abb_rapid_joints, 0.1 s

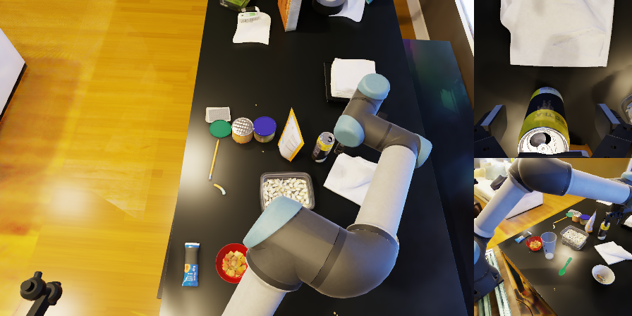R joints -212 -41 58 -106 -90 87, 744 -307 173, 0 0 -100, -88 48 0, 74. Camera 199 46 1116, 46 0 -89, 0 -100 0
MoveAbsJ [-212.0,-41.5,57.8,-106.3,-90.2,86.5], vmax, fine, tool0;
g_MoveTo 74.4;

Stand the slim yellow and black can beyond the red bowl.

MoveAbsJ [-208.4,-38.6,51.7,-102.8,-90.1,91.7], vmax, fine, tool0;
g_MoveTo 73.9;
